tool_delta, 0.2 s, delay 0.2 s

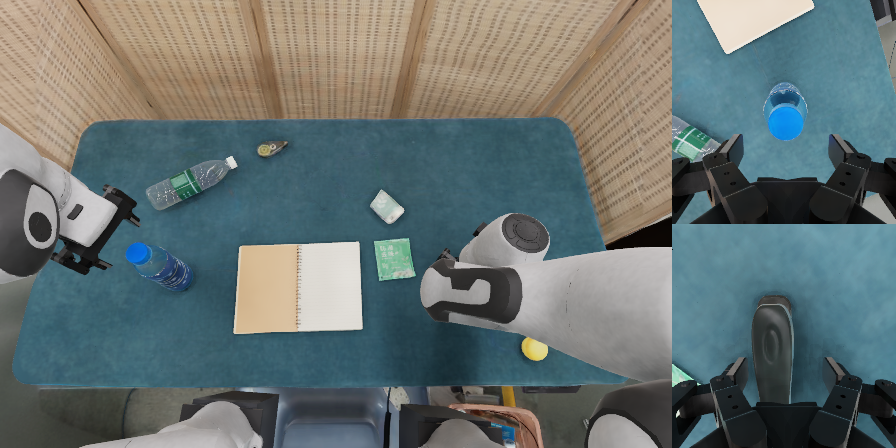R 280 831 188, -1 100 0, 75 0 -66, 66. L -383 606 208, 0 100 0, -40 0 -91, 76. Camera 867, 0 93 37, 100 0 0

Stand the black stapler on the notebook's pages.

R504491500500501499499 L500500500500500500501
